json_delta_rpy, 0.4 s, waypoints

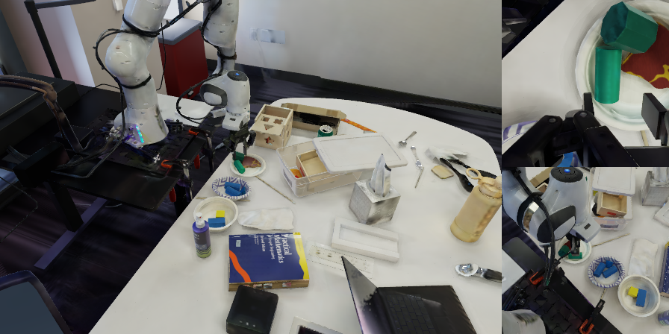R 329 108 92, 0 0 -100, 72 70 0, 44. Camera 733 -928 984, -25 72 -65, 95 33 0

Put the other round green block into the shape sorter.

{"arm": {"position": {"x": -1.6, "y": 3.4, "z": -60.3}, "rotation": {"roll": 0.1, "pitch": 0.0, "yaw": -0.3}}}
